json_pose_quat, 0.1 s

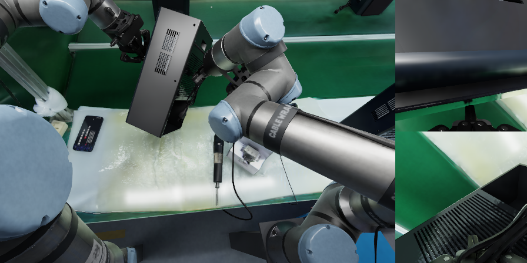R 530 -75 251, 41 33 -85, -73 68 -8, 1. L 609 76 244, -7 -49 -87, -69 66 -32, 0. Camera 77 0 753, 44 -10 -89, -11 -99 5
{"right": {"position": [0.530, -0.075, 0.251], "rotation": [0.264, -0.393, 0.878, 0.071], "gripper": 0.001}, "left": {"position": [0.609, 0.076, 0.244], "rotation": [0.128, 0.349, -0.901, 0.225], "gripper": 0.000}}

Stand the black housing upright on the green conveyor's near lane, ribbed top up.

{"right": {"position": [0.538, -0.083, 0.263], "rotation": [0.290, -0.380, 0.878, 0.039], "gripper": 0.000}, "left": {"position": [0.622, 0.051, 0.252], "rotation": [0.119, 0.316, -0.907, 0.251]}}
